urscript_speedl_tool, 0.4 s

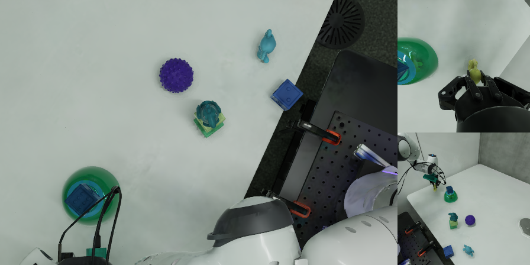R -285 1282 -295, 0 99 -16, 4 -16 -99, 33. Camera 1363, 0 100 4, 100 0 0

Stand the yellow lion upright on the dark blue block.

speedl(in_tool([0.002, -0.040, -0.132, 0.01, -0.01, 0.05]), a=5)
rq_move(255)
